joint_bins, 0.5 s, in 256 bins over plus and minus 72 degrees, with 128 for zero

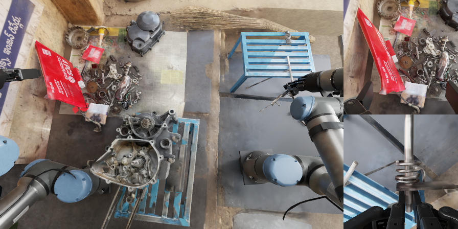R joints -97 -68 -137 -51 102 -220, 345 -520 336, 27 18 -95, -55 83 0, 12. L joints 71 -127 112 -103 -82 -16, 372 451 587, 48 -2 -88, -3 -100 1, 88. Camera 85 -2 1119, 22 1 -98, -8 -100 -2

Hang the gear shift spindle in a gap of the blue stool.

100 103 170 97 159 67 0 128 128 128 128 128 128 255
